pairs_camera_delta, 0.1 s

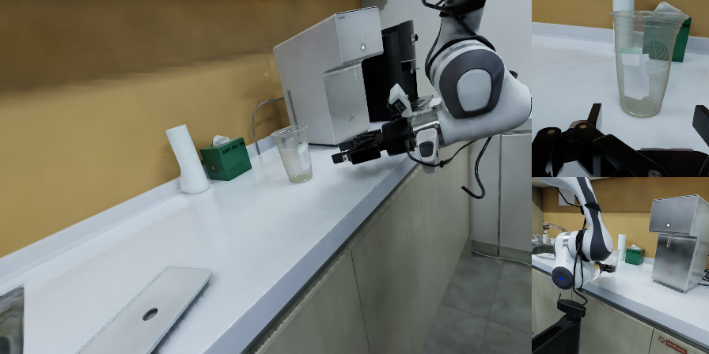R 169 -57 638, -84 21 51, 40 -40 82, 83. Camera 254, -26 -91 -31

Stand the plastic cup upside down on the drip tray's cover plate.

position x=+4 y=-4 z=+9 rotation rx=-0.1 ry=-1.3 rz=+1.2 grip=+1
